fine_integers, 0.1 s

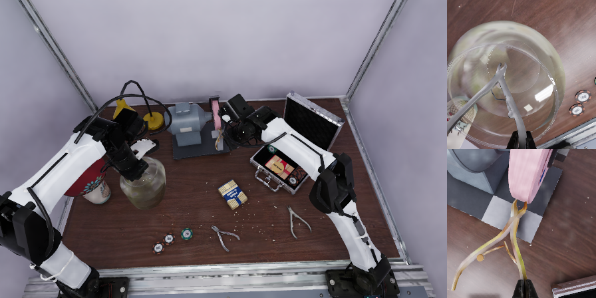R 450 -33 135, 39 27 -88, 54 -84 -2, 4. L 296 267 178, 5 -3 -100, -63 -78 -1, 7. Camera -90 -2 882, 56 0 -83, -3 -100 -2
44970,-3286,13547,-27877,-8014,-6990,442,29588,26736,17840,29506,-10431,935,732

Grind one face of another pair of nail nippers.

45185,-3163,13967,-27774,-7939,-7205,0,29211,26890,17853,29588,-10398,697,0
